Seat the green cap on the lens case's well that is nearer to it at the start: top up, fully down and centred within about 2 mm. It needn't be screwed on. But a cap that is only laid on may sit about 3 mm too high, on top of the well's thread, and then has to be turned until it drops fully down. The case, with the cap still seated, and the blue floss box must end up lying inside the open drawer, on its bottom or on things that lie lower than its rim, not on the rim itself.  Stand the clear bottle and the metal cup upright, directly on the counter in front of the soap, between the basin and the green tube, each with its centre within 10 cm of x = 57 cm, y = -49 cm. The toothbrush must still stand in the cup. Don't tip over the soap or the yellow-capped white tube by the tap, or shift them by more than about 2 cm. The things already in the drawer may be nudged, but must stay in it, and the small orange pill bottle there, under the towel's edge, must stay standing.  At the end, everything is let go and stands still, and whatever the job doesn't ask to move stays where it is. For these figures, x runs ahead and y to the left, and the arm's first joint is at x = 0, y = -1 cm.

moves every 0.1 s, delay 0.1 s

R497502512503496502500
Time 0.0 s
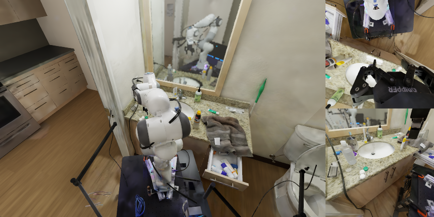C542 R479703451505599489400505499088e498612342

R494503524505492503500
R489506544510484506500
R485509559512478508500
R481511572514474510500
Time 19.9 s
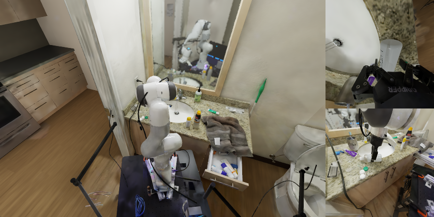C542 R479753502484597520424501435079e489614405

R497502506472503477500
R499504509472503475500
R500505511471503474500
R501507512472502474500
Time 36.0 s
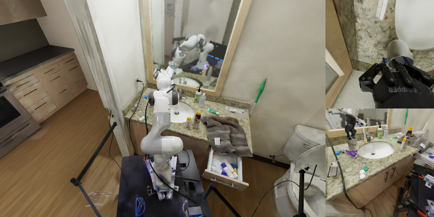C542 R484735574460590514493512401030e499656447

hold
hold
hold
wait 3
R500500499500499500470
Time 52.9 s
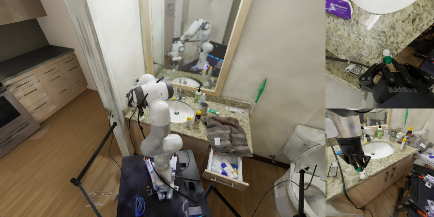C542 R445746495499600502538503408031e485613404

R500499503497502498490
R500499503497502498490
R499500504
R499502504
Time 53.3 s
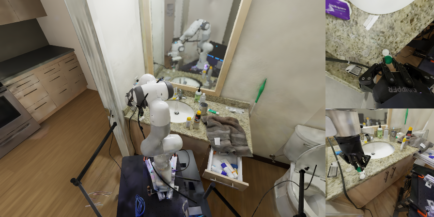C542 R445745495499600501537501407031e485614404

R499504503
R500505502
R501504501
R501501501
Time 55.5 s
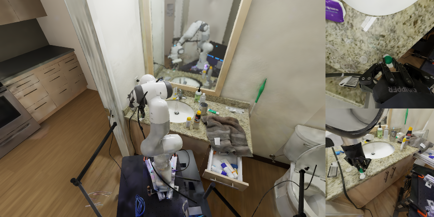C542 R449753496502600498536497407031e484617410

R500509503502499502490
R501507503502499502490
R501506503502499502490
R501505503502499502490
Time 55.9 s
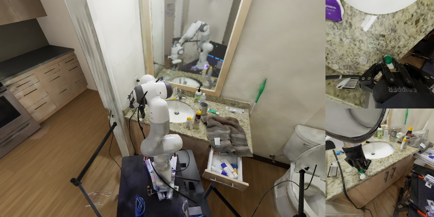C542 R449754496502600498536497407031e484617411

R500505503502499502490
R501505502
R500504500
R500502499
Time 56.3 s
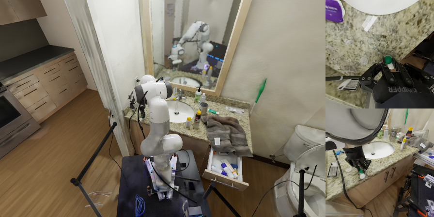C542 R449755497501600499535499407031e484617412

hold
R498500499
R498500498
R498500498
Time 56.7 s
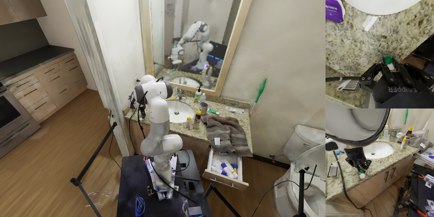C542 R449756497500600500536500407031e485618412

R499500499
hold
hold
hold
R500500499500500500521
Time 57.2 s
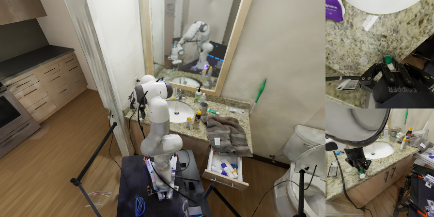C542 R449756497500600500537500407031e485618412

R500500499500500500521
R500500499500500500521
R499499500500500500514
R499498501
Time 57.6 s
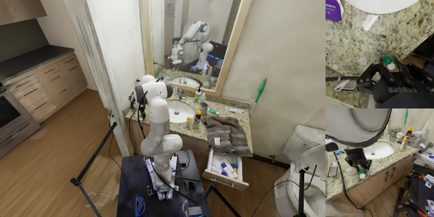C542 R449756497500600499537499407050e485618412

R499498501
R499498501
R499498501
R499498501
R499498501
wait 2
R498498498500494500500
R496497496500489500500
R493497491500480500500
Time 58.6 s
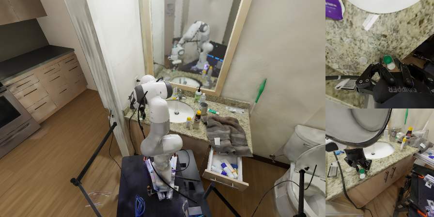C542 R448756497500600500539500408052e484617412

R491497487500474500500
R492499484500470500500
R494501482500469499500
R498502484500473499500
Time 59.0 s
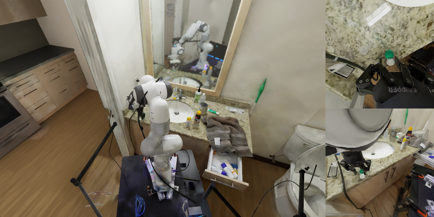C542 R444755494499600500561500421052e484617411

R500503487501477499500
R504502492501485498500
R506502495501491498500
R507501497501495498500
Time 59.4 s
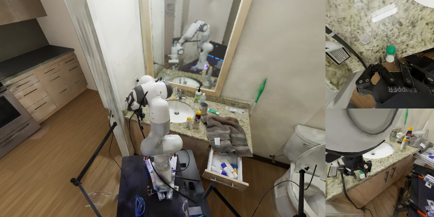C542 R441756491498600499576500435052e484617410

R508500498501497498500
R508500498
R507500497
R506500497
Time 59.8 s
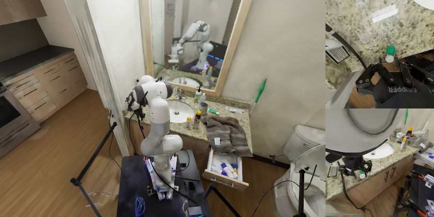C542 R442756491499600499578500437052e484617410

R504500498
hold
hold
hold
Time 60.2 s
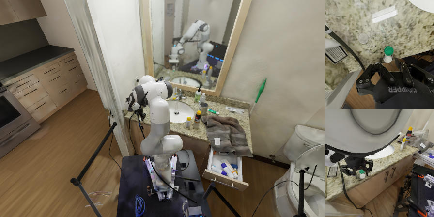C542 R443756490500600500579500438052e485616409

hold
hold
R499501500500501500460
R499501500500501500460
R499501500500501500460
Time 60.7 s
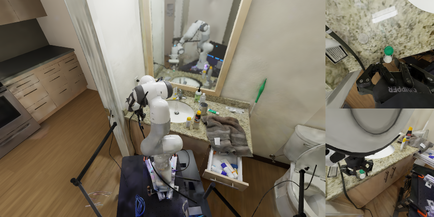C542 R443756490500600500579500438044e485616409

R499501500500501500462
R499501500500501500472
R499501500500500500476
R500501500500500500476
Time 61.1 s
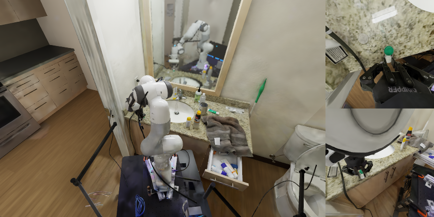C542 R443756490500600500578500438025e485616409

R500501500500500500476
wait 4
R500488500
R500476500
R511467495500506500490
R524462489499512501490
R545463478497523501490
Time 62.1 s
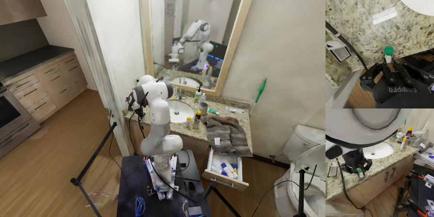C542 R444752491500600502577501436025e486615406

R562466469497531502490
R572468463497537502490
R576469460497539502490
R575469458497540502490
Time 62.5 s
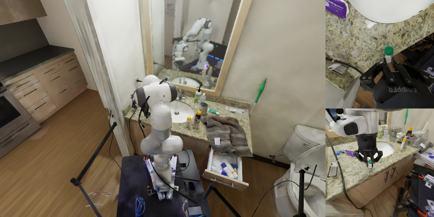C542 R461744486499600501554501416025e490610394

R572469458498540503490
R570469458498540503490
R568470459498540504490
R567470460498540504490
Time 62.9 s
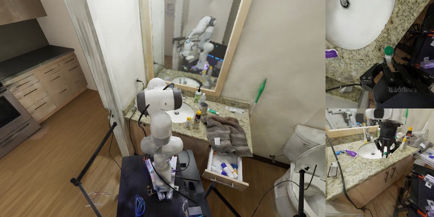C542 R485737477499600501515501401025e493607378

R566470461499540505490
R566470462499540505490
R566470462499540505490
R565472463499539504490
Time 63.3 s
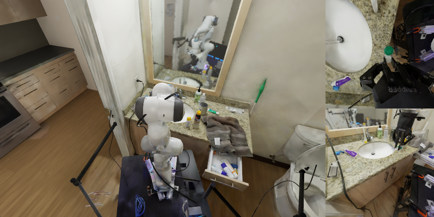C542 R506731468498600501479500402025e494607365

R565474464499539504490
R565478463499539503490
R564481463498539504490
R563486461498539504490
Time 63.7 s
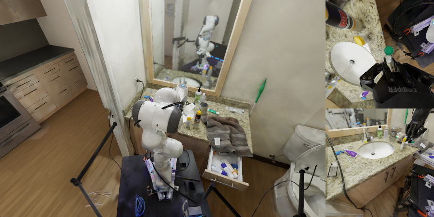C542 R527725458496600503440500420025e491608355

R563489461498539504490
R563494461499538504490
R563497462499538503490
R564501462500538503490
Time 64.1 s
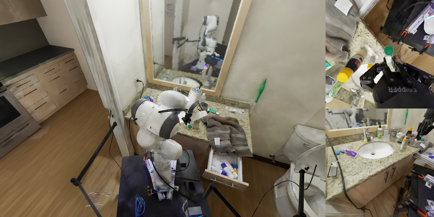C542 R550723445495600505411498455025e489609354

R565505464500539503490
R567511465501539502490
R569517464500539502490
R570523463500539502490
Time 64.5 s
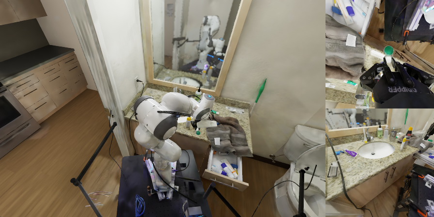C542 R568725432496600509400497495025e489608356

R570527461500539502490
R570530460500539502490
R570532460501539503490
R570534462501540503490
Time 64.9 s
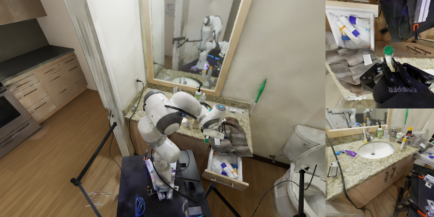C542 R587733418500599511406496535025e497607363

R570536462501540503490
R564542466500539502490
R559548470500537502490
R548556478500526502490
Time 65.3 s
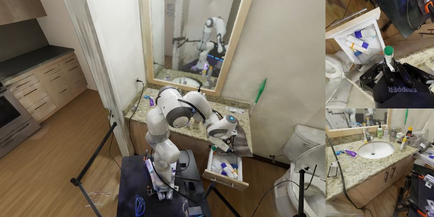C542 R603743406504599513428494569025e511608373

R540563483499514502490
R530558490498505501490
R524552495
R518534500
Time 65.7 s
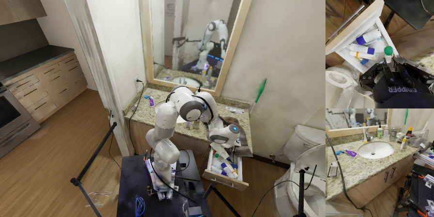C542 R611760400504599511442493581025e526613385

R516518503
R514506503
R513499504503498499490
R511498503503499499490
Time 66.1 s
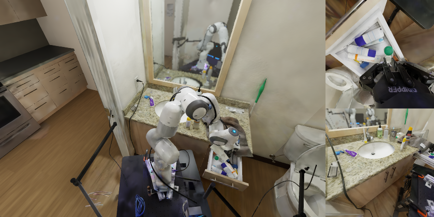C542 R613767399504600509443494582025e532617390

R510498503
R508499503
R504501502
R501502502
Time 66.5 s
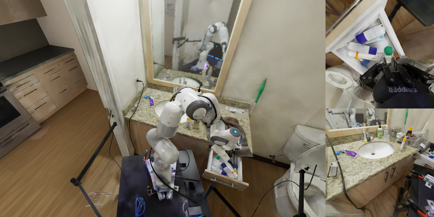C542 R615766399505599511442494581025e533617390

R499503501
R498502501
hold
hold
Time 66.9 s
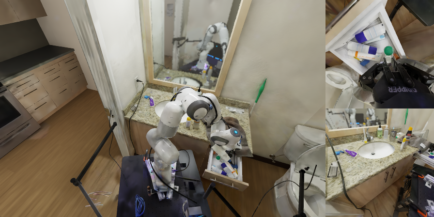C542 R616767400505599511442493581025e534618390

hold
hold
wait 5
R499511500
R499523500
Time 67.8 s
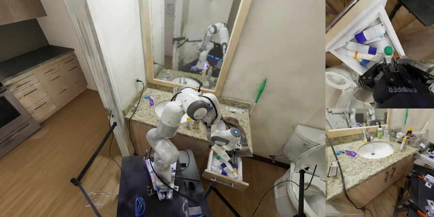C542 R616767400504599512442493581025e534618390

R500537499
R503547497
R506544495497499498490
R507538495496499498490
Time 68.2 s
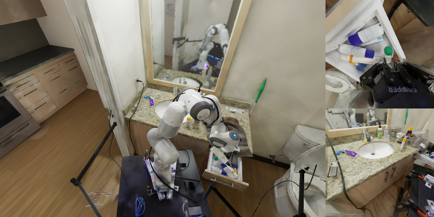C542 R614773401502599515442490581025e538621392

R508529496497500498490
R509522497497500497490
R509514496498500497490
R508509495498500497490
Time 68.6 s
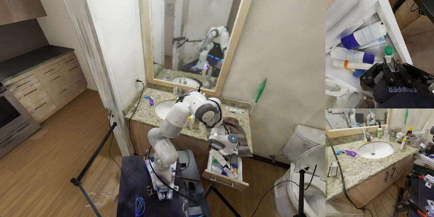C542 R614783401501599514442490581025e545626394

R507505495498500497490
R506504495497500497490
R505503496497500497490
R504504496497500497490
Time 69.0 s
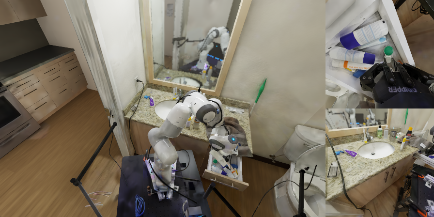C542 R614783401502599514442490580025e546627394

R503504497498500498490
R501503498
R501502498
hold
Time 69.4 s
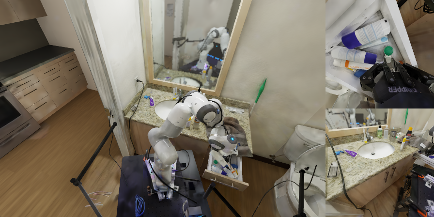C542 R615784400503599512441492581025e547628395

hold
hold
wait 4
R499499500500500500516
R499499500500500500516
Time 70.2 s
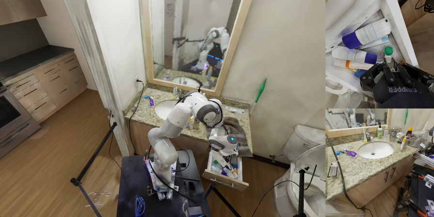C542 R616785400504599512441493581025e547628395

R499499500500500500516
R499499500500500500508
hold
hold
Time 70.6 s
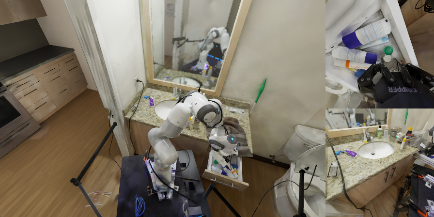C542 R616785400504599512441493581041e547628395

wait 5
R499489500
R499479500
R499462500
R496449500
R489431502
R484418504501501503500
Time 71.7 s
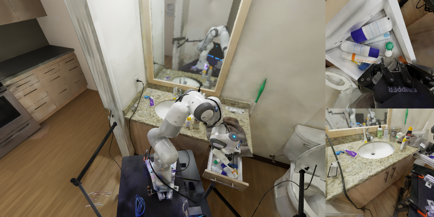C542 R619776399506599511440495580040e541624393

R470413511501498503500
R457414516501495503500
R438426525501485502500
R426438531500477502500
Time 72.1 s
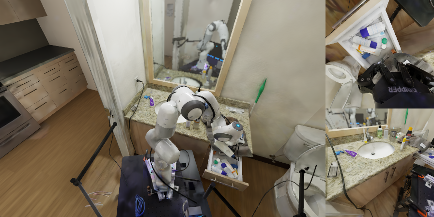C542 R616752403506599510436496576040e524613384

R416452536500472501500
R413461537499471501500
R413466538499470500500
R415468537498470499500
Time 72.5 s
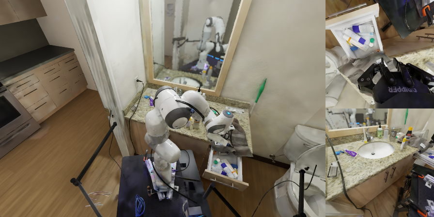C542 R599739413503599512418496558040e506607370

R418470538498469499500
R420472538497469498500
R423475540497467498500
R426479541497467497500
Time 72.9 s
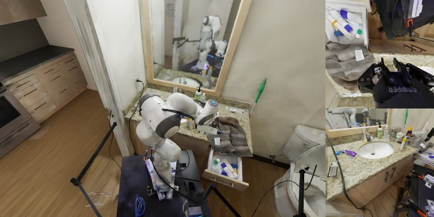C542 R573729431500599512403497525040e492608357

R430483543498470498500
R433487545498473499500
R435491550499477501500
R437494554500480502500
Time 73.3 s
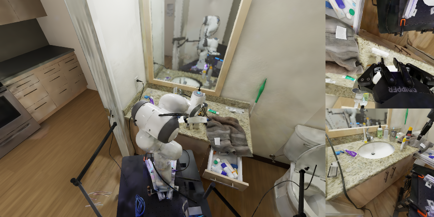C542 R552724447500599512400500494040e489609351

R442498559500482503500
R447501564501483503500
R452506570501484502500
R455511574500484502500
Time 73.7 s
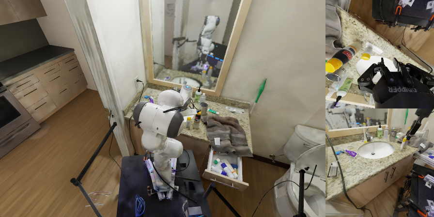C542 R532722464495599515403499475040e493609354

R456514577500484502500
R457515579500484502500
R457516581500485502500
R456516582501485501500
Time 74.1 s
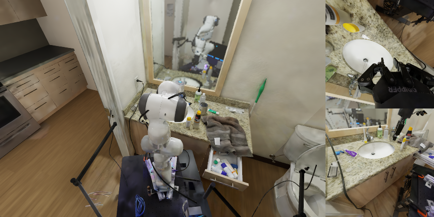C542 R519723482490598517408498461040e497606368

R455516582501484501500
R454516582501484501500
R454516583501484502500
R454517584502484502500
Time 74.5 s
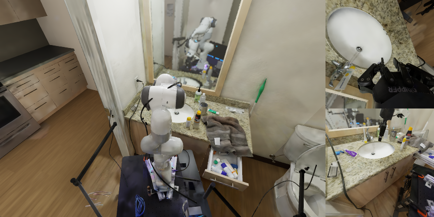C542 R502725506485597518417498445040e498608389

R454517584502484502500
R453518583501484502500
R452517583501484502500
R451517582500484502500
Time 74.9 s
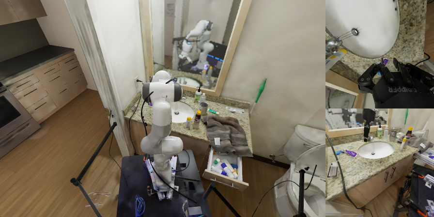C542 R488728528481596520427500432040e496615408

R450517582500484503500
R450517582500484503500
R451519581500484502500
R451522581500483502500
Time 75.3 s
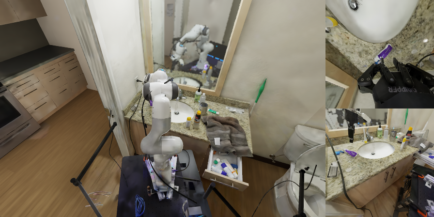C542 R473730550475595519439500421040e494627426

R455529573501486503500
R460536566503490505500
R469539552503494506500
R476538540503497506500
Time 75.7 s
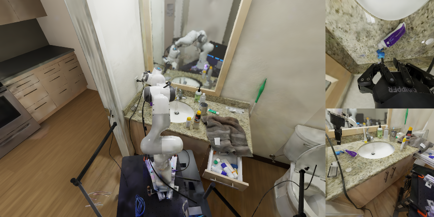C542 R458736569468593519449500414040e492644440

R485527527501498505500
R492515518501499503500
R497506513
R499502508
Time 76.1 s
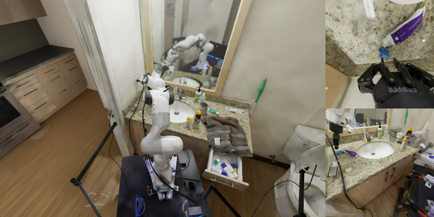C542 R454743575464591520451500413040e491654446

R499502506
R499504504
R499506502
R500506500
